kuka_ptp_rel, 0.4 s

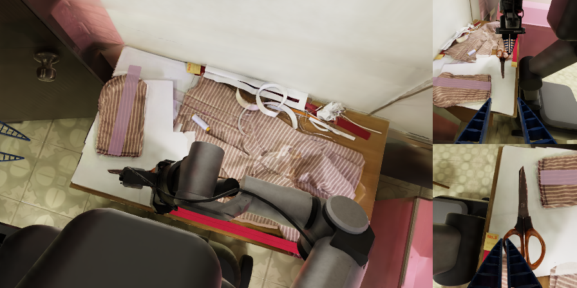R joints -51 -31 69 -117 122 -72 80, 173 74 94, -17 42 -89, 98 18 -10, 5. L joints 24 86 -6 -78 -26 -89 32, 171 369 217, 7 -89 -46, -98 -15 14, 38. Camera 180 -80 1006, 16 5 -99, 29 -96 0

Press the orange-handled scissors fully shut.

R: PTP_REL {A1 -2.47, A2 4.01, A3 1.97, A4 5.94, A5 -1.88, A6 1.86, A7 0.53}
R: GRIP(0.0)
L: GRIP(40.1)
